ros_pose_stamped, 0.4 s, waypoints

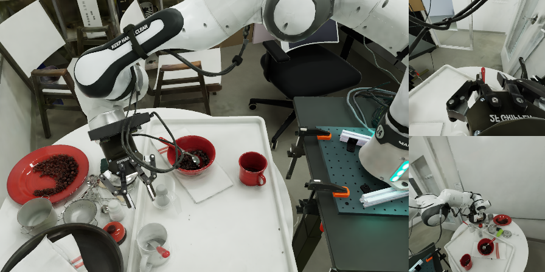R 619 179 256, -47 75 -46, 84 54 2, 40. Camera 461 573 875, 3 -70 -71, -100 -5 0
pose: {position: {x: 0.6186, y: 0.1794, z: 0.2563}, orientation: {x: -0.407, y: -0.750, z: -0.257, w: 0.453}}
gripper: {position: 0.0399}

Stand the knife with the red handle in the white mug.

pose: {position: {x: 0.6145, y: 0.1795, z: 0.2554}, orientation: {x: -0.411, y: -0.753, z: -0.244, w: 0.454}}
gripper: {position: 0.0404}
